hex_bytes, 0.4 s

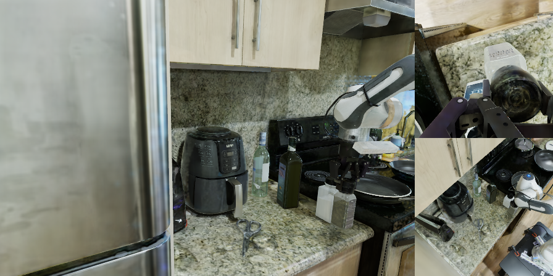R 485 346 807, -1 100 -2, -97 -2 -22, 54. Camera 522, 0 21 98, 100 -1 0

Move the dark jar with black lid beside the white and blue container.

7936A783B8027FC7FFD70
